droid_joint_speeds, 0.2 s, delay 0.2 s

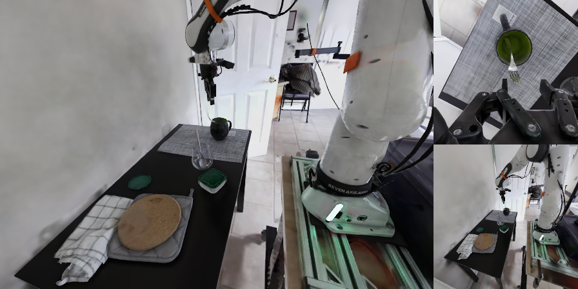R joints -19 10 -15 -117 2 128 -69, 486 -327 226, 0 -4 -100, -55 83 -3, 52. Camera 208 414 479, 28 -80 -54, -95 -30 -4

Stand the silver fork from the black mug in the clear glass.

[0.01, -0.02, -0.01, -0.02, 0.00, 0.02, 0.01, 0.37]
